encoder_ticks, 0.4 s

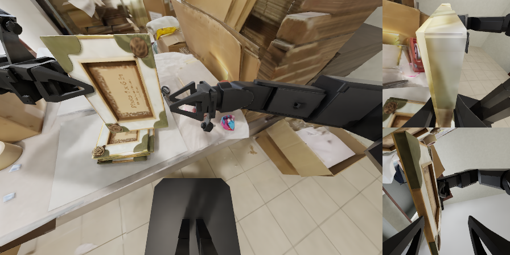R joints -65 36 86 -112 88 -24 -8, 406 62 239, -18 98 0, -90 -17 39, 59. L joints 106 -81 -120 101 98 -63 -16, 424 255 270, 8 -96 -26, -95 -15 28, 20. Torso joints 94. Base. Camera 217 24 438, 50 -1 -86, 0 -100 2
1305,2459,3021,772,3047,1780,1956,59,3252,1122,687,3202,3160,1337,1864,20,94,0,0,2048

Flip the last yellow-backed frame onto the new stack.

1308,2392,3005,795,3061,1831,1948,60,3229,1098,708,3231,3222,1347,1793,5,94,0,0,2048
